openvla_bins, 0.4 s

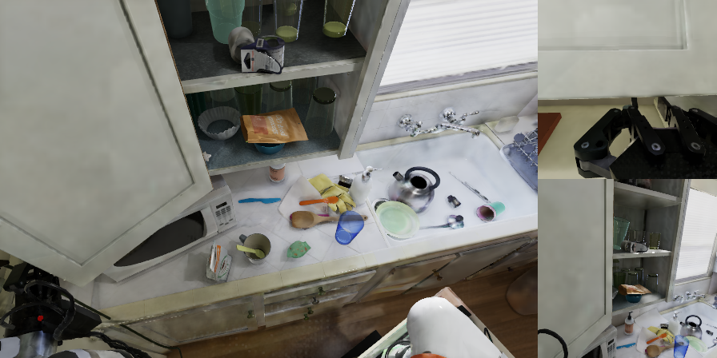R -499 170 634, -33 -75 57, 2 60 80, 37. Camera 1046, 0 -57 -82

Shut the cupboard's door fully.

128 128 128 128 128 128 104
